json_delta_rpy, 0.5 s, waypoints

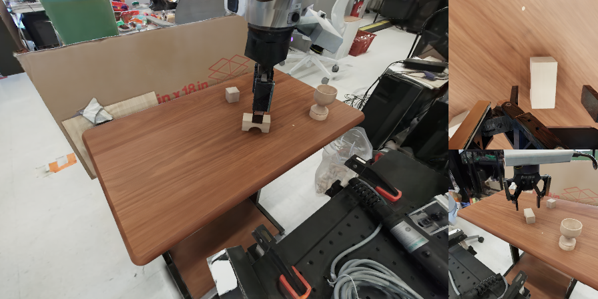R 540 -3 52, -1 2 -100, -74 67 2, 71. Camera 256 276 321, 59 -40 -70, -55 -83 1

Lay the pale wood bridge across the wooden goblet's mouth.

{"arm": {"position": {"x": 3.1, "y": -2.2, "z": -32.3}, "rotation": {"roll": -1.1, "pitch": -0.1, "yaw": 1.0}, "grip": 0.82}}
